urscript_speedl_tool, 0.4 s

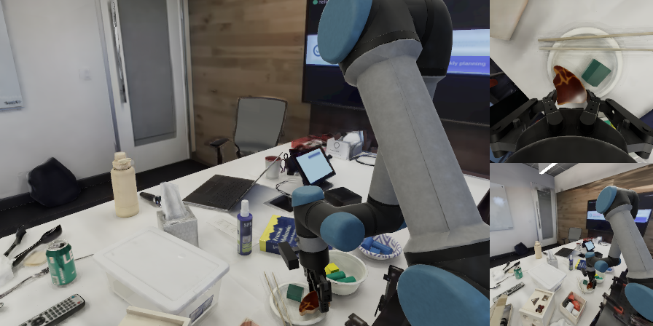R 197 608 649, 16 98 -10, -16 13 98, 61. Camera 647, 0 34 94, 100 -1 0

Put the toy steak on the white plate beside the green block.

speedl(in_tool([0.000, -0.001, 0.004, 0.00, 0.00, 0.00]), a=5)
rq_move(121)
